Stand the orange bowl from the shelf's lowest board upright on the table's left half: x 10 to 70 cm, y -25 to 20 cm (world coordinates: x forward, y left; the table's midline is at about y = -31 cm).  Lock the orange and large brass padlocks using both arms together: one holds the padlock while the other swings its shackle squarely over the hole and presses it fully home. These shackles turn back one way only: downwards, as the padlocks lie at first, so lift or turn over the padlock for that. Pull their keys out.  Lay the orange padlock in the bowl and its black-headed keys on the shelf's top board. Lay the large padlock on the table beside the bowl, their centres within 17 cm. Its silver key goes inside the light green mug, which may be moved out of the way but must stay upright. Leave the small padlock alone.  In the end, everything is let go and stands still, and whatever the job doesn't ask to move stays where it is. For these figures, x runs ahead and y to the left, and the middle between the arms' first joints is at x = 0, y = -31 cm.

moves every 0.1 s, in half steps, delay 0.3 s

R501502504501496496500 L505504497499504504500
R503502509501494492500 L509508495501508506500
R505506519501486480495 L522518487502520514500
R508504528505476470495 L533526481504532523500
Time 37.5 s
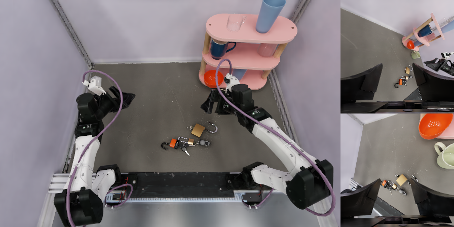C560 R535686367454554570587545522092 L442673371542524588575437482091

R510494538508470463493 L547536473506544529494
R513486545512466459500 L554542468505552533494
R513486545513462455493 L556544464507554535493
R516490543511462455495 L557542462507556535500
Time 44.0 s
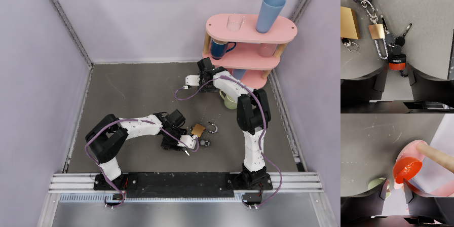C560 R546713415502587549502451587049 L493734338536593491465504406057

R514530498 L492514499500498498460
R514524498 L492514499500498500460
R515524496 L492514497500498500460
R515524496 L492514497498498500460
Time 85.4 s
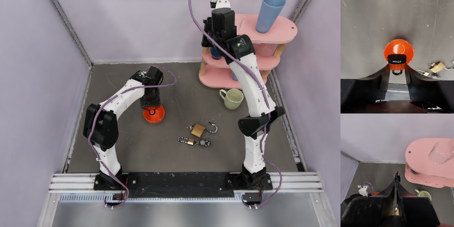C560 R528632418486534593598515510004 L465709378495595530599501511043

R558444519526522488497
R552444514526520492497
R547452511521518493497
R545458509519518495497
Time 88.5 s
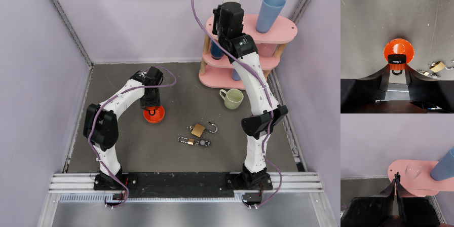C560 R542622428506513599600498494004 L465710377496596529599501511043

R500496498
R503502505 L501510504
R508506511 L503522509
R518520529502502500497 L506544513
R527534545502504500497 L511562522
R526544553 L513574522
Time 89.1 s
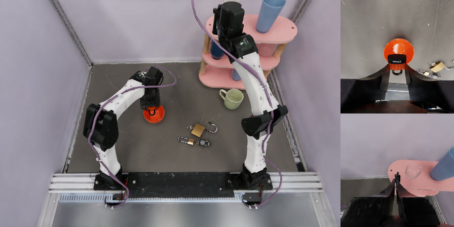C560 R542622428506513599600499494004 L465710377495596529599501511043

R520548552 L511576522506500499490
R509546546 L511566520509500497490
R502546541 L511558522509500495490
R500544536 L510546524511498496490
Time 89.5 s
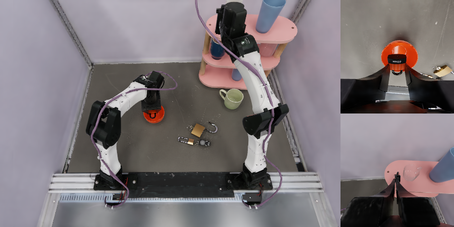C560 R546625432507513599600499493004 L465719377494596526599503511043

R500542536 L510538524509498495490
R503542535 L509528520509500497490
R503542533 L507520519509500497490
R504542529 L506514515507500497490
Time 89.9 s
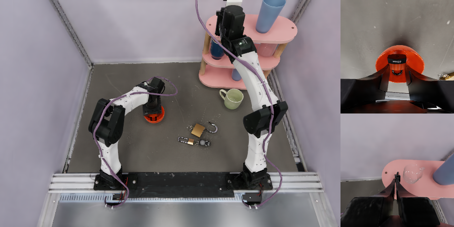C560 R547630436507513599600499493004 L465729377494596526599503511043

R502546525 L504508513
R503546519494502497497 L504506513
R501546516493502495497 L505504509
R502546514491502494497 L505504509502500498514
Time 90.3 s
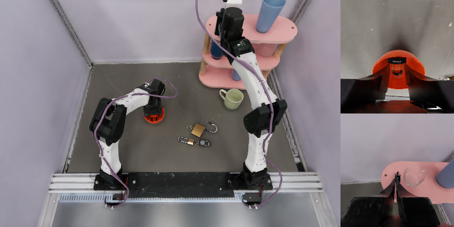C560 R547631439507509599600501493004 L466731378495596528599502511043

R502546512491502494497 L505504509502500498510
R502546512490502496497 L505504509502500500510
R500546514490502496497 L503504505
R500546512489500494497 L502504502
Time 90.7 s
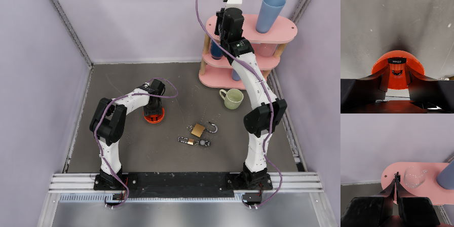C560 R547631439507508599600502493004 L466732378495596528599501511047

R500544510489500494497
R501544508487500494514 L499496504
R501544506487500494513 L499496504
R501542504487500494512 L499496504
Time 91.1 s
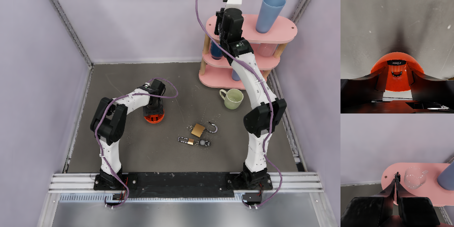C560 R547631440507506600600502493004 L466733379495596529599501511053

R504524501492500497500 L499496504
R505482493 L500496502
R504472490
R504474490
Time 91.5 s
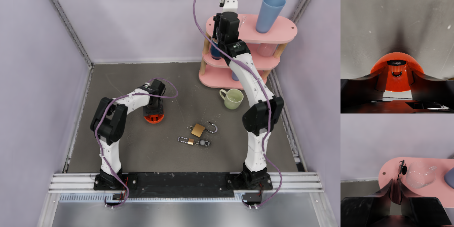C560 R546640442507514599600499493016 L466732379496596529599501511053

R504474490 L498490500
R504474490 L498482500
R504470490 L498456500
R504466488 L497434495
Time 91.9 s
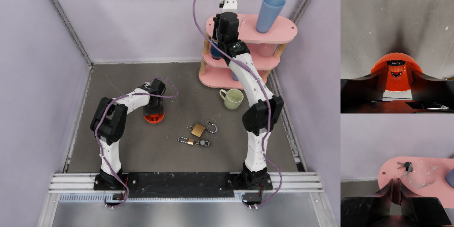C560 R546640442507514599600499493016 L466732379496596529599501511053

R502454486 L497412493
R501440482 L496396489
R501440484506500503500 L494412487
R497430479508500503500 L508414477
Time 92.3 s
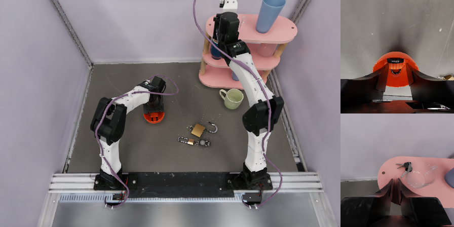C560 R547640442507514599600498493016 L467728381495596529599501511053

R492436474508500503500 L523422467
R487438453 L547434459498494500500
R482438436 L562444453500488498500
R485442439506502503500 L547462457498486500500
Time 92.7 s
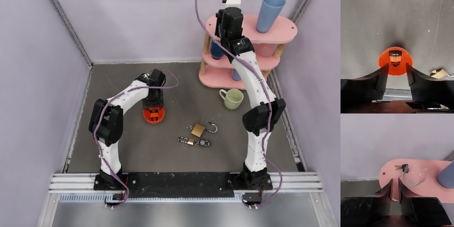C560 R548633439507514599600498493016 L468717381495596529599502512053

R482426422510502504500 L545480457496474499507
R483424414512502504500 L547488461494462499507
R485444431508504503500 L537496469494466499505
R487456443506504503500 L548508463492460501506
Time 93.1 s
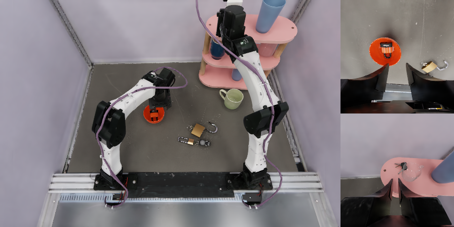C560 R547629433507516598600497493016 L478710376496596529599500514053

R490462460508504503500 L551512457490452500506
R492476474506504503500 L564510455490444500511
R491478482505502505500 L571510450488440498507
R492476487507502505500 L569510448488438498510
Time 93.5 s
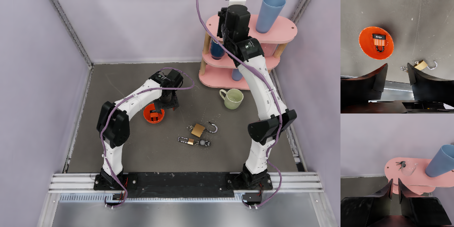C560 R546622423507514599600497493016 L486709373493596527596499529062

R492474489507502505500 L563510447488436500506
R491472491509502506500 L563510447488434500510
R491472491509502506500 L565510445486434500507
R491472491509500506500 L564512443484436499510
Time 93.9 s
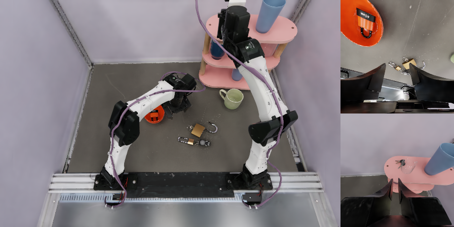C560 R546623422508515598600497493016 L499710368490597522586497552074

R495474493509500506500 L560514441484438499506
R501476496507500505500 L536512449484452501500
R500482500505502505500 L528518452485464504500
R500490502 L521520459487474504500
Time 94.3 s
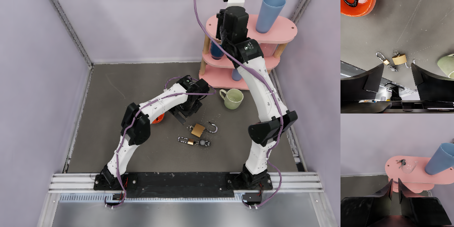C560 R545622421508515599600496492016 L512711364488598517568495573085

R497494504 L520524463489482504500
R497502506 L522524463489486504500
R495508507 L518520464489490504500
R495510507 L509512471489492504500
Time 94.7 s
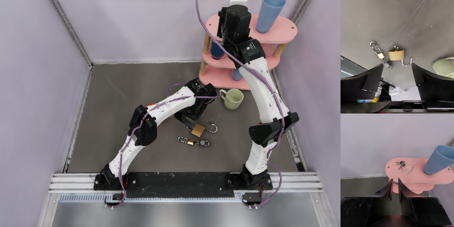C560 R545619420509512599600499491016 L518713360487598513554496584087

R495510507 L502512472489494504500
R495512507 L500512472491498505500
R495514507 L502514472491498505500
R497516508 L505518470491500505500
